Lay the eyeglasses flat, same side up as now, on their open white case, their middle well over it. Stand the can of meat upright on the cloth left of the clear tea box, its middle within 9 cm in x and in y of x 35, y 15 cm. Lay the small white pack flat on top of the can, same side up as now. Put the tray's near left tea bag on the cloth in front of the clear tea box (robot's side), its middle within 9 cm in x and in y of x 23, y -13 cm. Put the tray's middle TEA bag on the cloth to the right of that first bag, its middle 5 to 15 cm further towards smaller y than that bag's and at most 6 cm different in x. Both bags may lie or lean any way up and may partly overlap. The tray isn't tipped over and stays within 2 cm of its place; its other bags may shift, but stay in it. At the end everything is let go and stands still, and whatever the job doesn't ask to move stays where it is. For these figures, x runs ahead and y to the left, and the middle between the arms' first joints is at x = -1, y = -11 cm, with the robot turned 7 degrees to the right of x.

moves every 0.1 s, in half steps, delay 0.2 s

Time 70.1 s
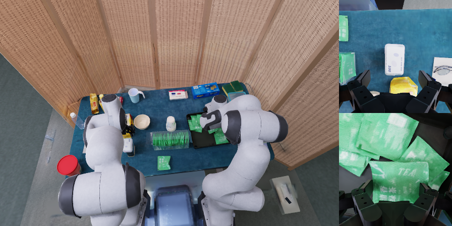C557 R571791408504600501592496539076e573645329 L428753371500599488400499491085e454636275

R502488488
R502488492
R501486496
R501486498
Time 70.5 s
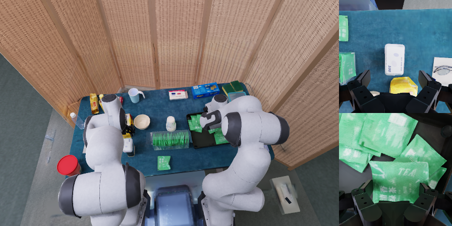C557 R571789407504600501592495540076e572644326 L428753371500599488400499491085e454636275

R501490498
R501494498
hold
hold
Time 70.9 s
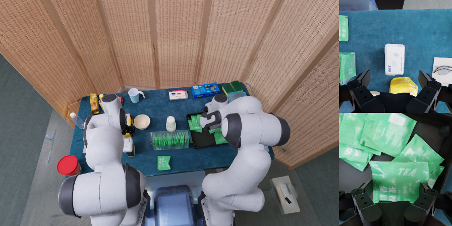C557 R572787406505600502592495540076e572643325 L428753371500599488400499491085e454636275

R499504502
R499504502
R499504504
R499504504
R499504504
R499504504
R499504504
R499472504499502502490
R499438502499504502490
R494394494498506499490
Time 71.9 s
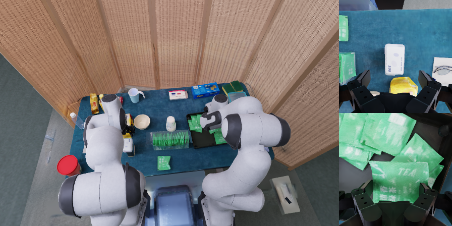C557 R572787406505600502592495539076e571642323 L428753371500599488400499491085e454636275

R493356483499506497490
R476340457501508496490
R464340431501508496490
R447368397501508496490
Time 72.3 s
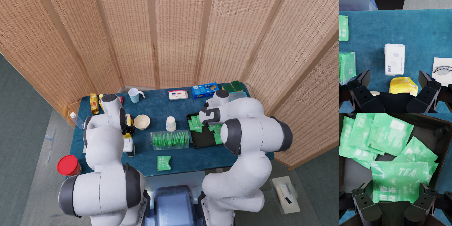C557 R570776406503600501593497537076e569639315 L428753371500599488400499491085e454636275

R437396370501508496490
R426430354501508496490
R422450346502510494490
R417460349504512495490
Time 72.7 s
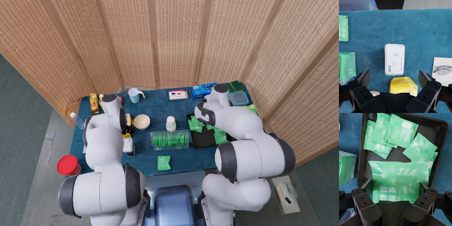C557 R562758395503600500594497533076e560634294 L428753371500599488400499491085e454636275

R411464353504514495490
R404464363506514496490
R399464372506514496490
R389464388508514496490
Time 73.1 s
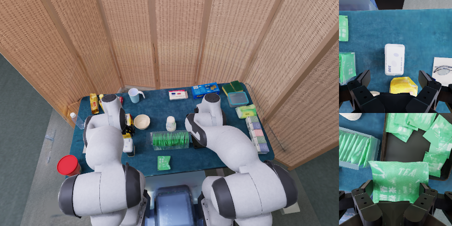C557 R547753376503600498595498531076e555636271 L428753371500599488400499491085e454636275

R384466399508514496490
R379484414505516497490
R376502424505516497490
R394550438503516499490
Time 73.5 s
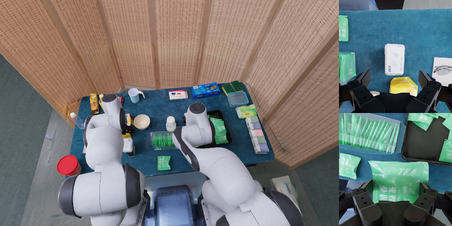C557 R529749360504600500596496527076e556641254 L428753371500599488400499491085e454636275

R413588451501516498490
R442626473502516501490
R464652486500514500490
R481668494497514501490
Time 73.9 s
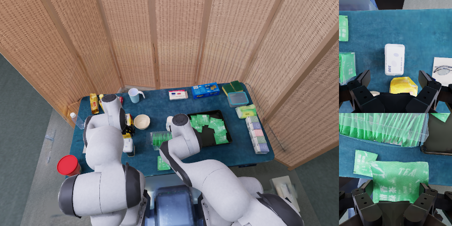C557 R513754350506600502597494522076e556642252 L428753371500599488400499491085e454636275

R488672498495516503490
R491654503495514503490
R485636501494512504490
R477608499493510508490
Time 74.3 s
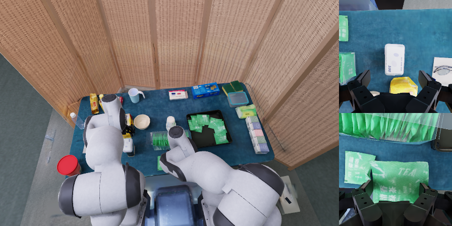C557 R512776349508600503598491517076e551637271 L428753371500599488400499491085e454636275

R472586497494510513490
R468570496493510515490
R467562498494508513490
R471560499494508511490
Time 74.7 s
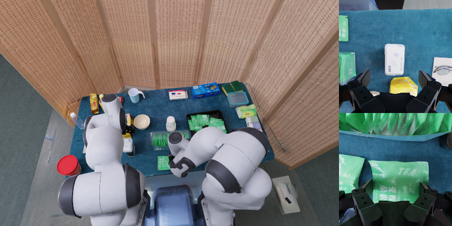C557 R514791349510599503598489515076e551636300 L428753371500599488400499491085e454636275

R473560498495506509490
R476546496496506507490
R478530495498504506490
R480516498
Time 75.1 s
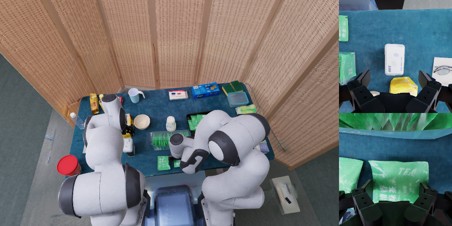C557 R513799350507600501599493513076e556640317 L428753371500599488400499491085e454636275

R483508501
R487504502
R489504503
R491504501
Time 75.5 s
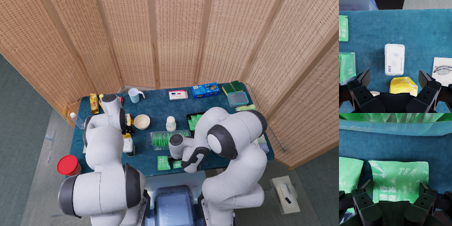C557 R511801349506600500599494512076e556642323 L428753371500599488400499491085e454636275

R494504500
R496502499
R498502499
hold
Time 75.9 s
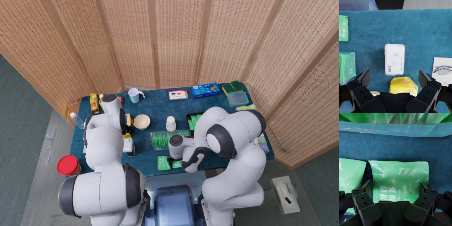C557 R510802349505600501599495511076e556642323 L428753371500599488400499491085e454636275

hold
hold
hold
R500498500501500498514
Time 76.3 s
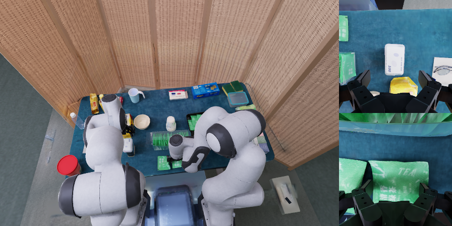C557 R510802349505600500599495511076e556643324 L428753371500599488400499491085e454636275

R500498500501500498510
R500498500501500498510
R500498500501500498505
hold
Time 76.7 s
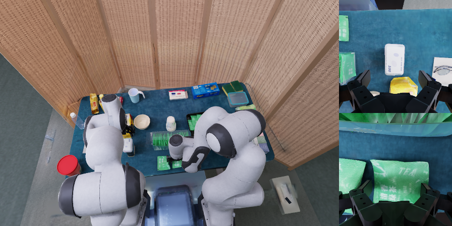C557 R510802349505600500599495511083e556643324 L428753371500599488400499491085e454636275

hold
hold
hold
hold
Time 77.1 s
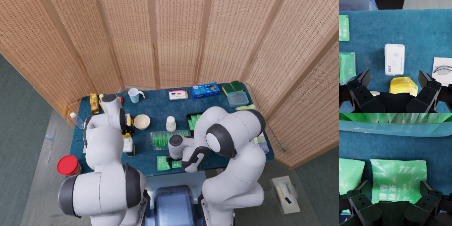C557 R510802349505600500599495512085e556643324 L428753371500599488400499491085e454636275

hold
R504498501
R504498501
R504498501
R504498501
R504498501
R504498501
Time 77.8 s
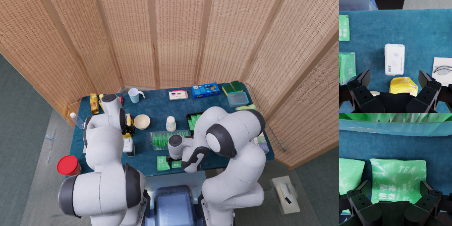C557 R510802349505600500599495511085e556643324 L428753371500599488400499491085e454636275

R502484501
R502470501
R504460501
R513452500
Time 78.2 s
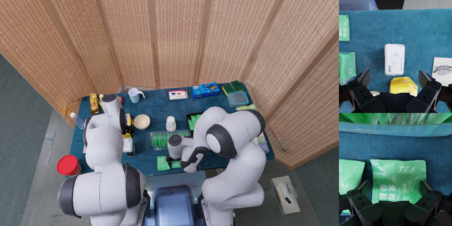C557 R509801349505600500599495510085e556642322 L428753371500599488400499491085e454636275

R517446499
R521438501503494499500
R522420503505494497500
R521400507508494496500e449484258
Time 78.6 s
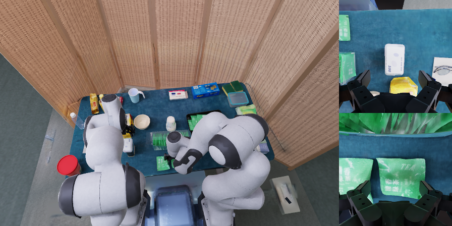C557 R506795348504600497600497509085e554638312 L428753371500599488400499491085e454636275

R516394509509492497500e466494268
R507392511511492497500e487504288
R504414514513492498500
R508444515511494499500
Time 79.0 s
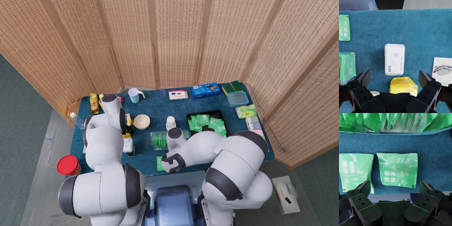C557 R508785347504600495600496508085e549636290 L428753371500599488400499491085e454636275

R513474513504496499500
R514492509
R515500507
R511502506
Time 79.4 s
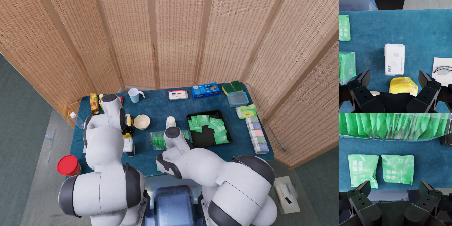C557 R507776348506600501599494510085e548637273 L428753371500599488400499491085e454636275

R510502503
R504504501
hold
R496502499
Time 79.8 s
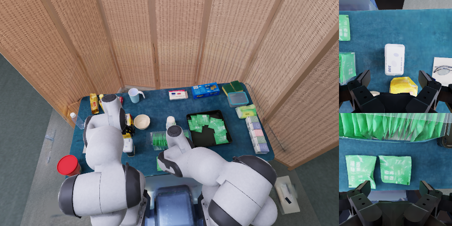C557 R509776349506600500599494511085e548636273 L428753371500599488400499491085e454636275

R496502499
R496502499
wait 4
R499500504
R499500504
R499500504
R499500504
hold
hold
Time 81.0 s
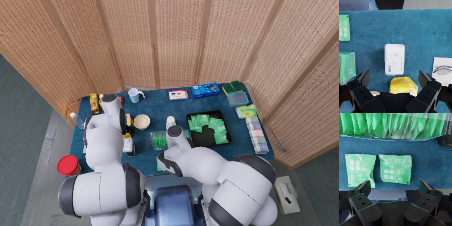C557 R509777349506600500599495511085e549636273 L428753371500599488400499491085e454636275

hold
hold
hold
hold
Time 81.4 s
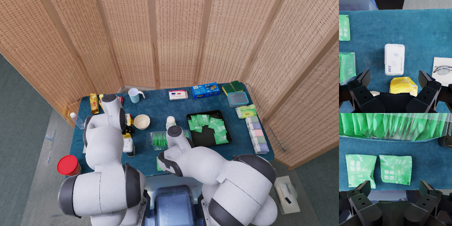C557 R508777349505600500599495511085e549636274 L428753371500599488400499491085e454636275

done
